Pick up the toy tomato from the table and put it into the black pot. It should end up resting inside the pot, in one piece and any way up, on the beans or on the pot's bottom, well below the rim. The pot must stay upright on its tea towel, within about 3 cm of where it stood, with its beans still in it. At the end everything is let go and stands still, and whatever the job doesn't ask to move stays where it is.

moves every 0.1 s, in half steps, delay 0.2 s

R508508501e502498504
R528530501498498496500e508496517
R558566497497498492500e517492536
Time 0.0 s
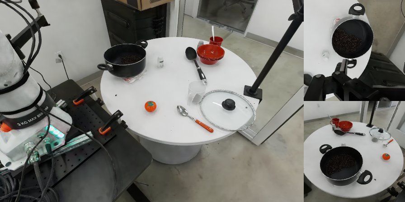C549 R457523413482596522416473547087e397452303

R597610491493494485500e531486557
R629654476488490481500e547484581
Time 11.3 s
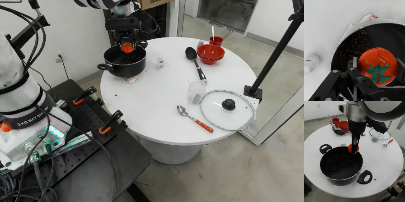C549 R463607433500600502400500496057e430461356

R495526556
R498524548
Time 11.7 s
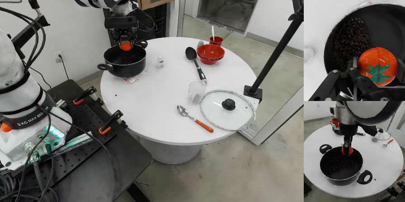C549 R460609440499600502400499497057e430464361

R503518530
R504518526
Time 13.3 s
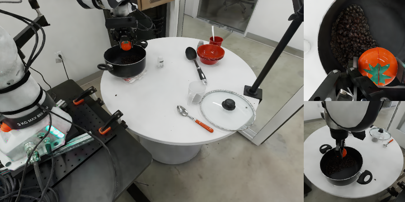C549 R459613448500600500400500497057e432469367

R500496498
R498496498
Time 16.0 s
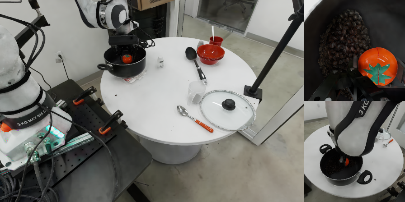C549 R458633444499600498400499497057e436479377

R510542525
R508542523
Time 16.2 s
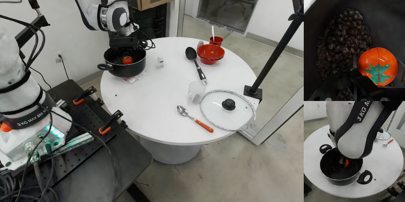C549 R458636444499600498400499497057e437481378

R508542523
R508542523
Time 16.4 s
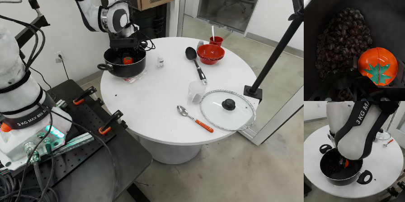C549 R458637444499600498400499497057e437482379

R508538523
R508532521
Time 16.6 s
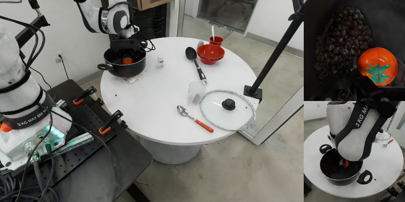C549 R458638445499600498400499497057e437483380

R508528521
R508524521
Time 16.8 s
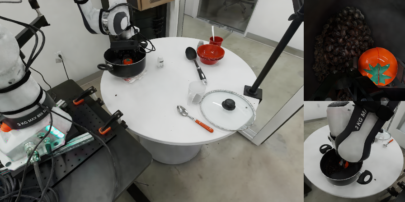C549 R458640445499600498400499497057e437484380

R508522521
R508520521
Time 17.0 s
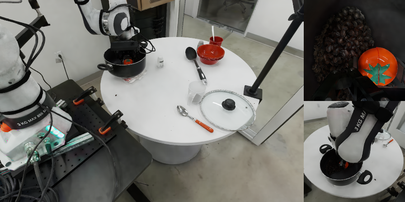C549 R458640445499600498400499497057e437484380

R508520521
R507520517
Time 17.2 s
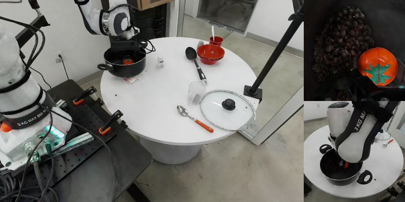C549 R458640445499600498400499497057e437485381

R503516512
R501510506
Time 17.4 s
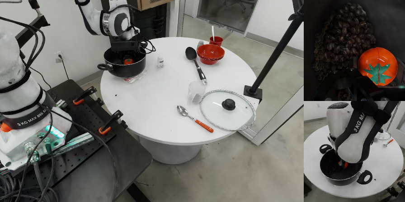C549 R459642446500600499400500497057e438486381

R502502502
hold
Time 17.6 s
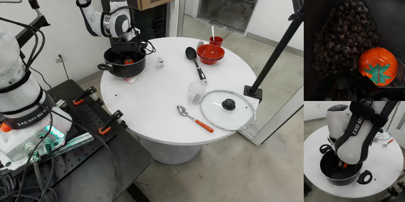C549 R459643447500600499400500497057e438487382

R498502496
R498502496
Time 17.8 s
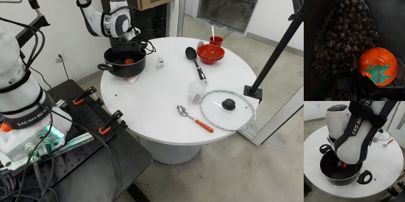C549 R459643448500600500400500497057e438487382

R498502496
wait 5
R498502496500500502530
R498502496500500502530
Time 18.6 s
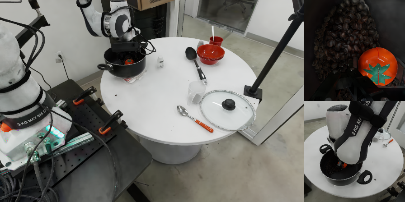C549 R459643448500600500400500497057e438487382

R498502496500500502530
R500498500500500502523
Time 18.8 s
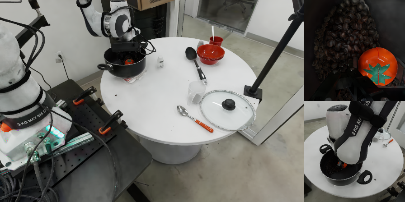C549 R459643447500600500400500497061e438487382

R504490504502500502514
R503486506
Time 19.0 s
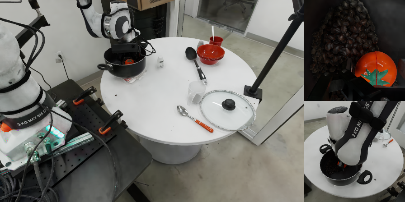C549 R459644447499600499400499497078e438488383

R503486506
R499488506
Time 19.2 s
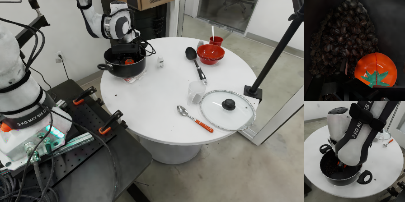C549 R459645447499600499400499498087e438488383

R498488504
R496490500
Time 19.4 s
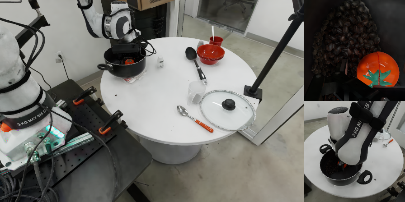C549 R459644447499600500400499498087e439488382

R496494498
R497496494
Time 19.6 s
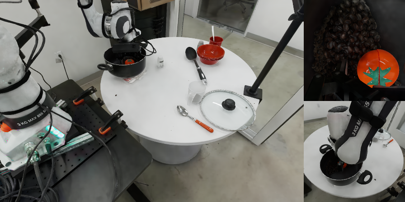C549 R459643448499600500400499498087e439488382

R497500492
R497450492
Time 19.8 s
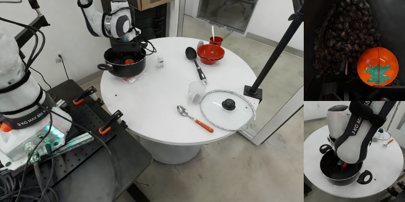C549 R459643448499600501400499497087e439488382

R497400492
R497354494
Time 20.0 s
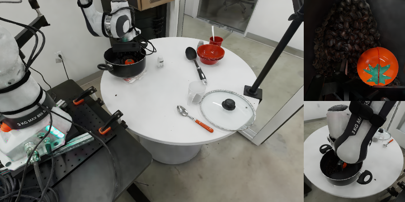C549 R459643448499600500400499497087e439487382

R497324492
R495316486
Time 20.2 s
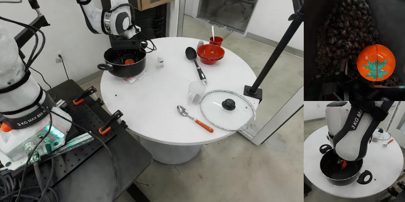C549 R460635449499600500400499497087e438482378

R494320481
R492376479
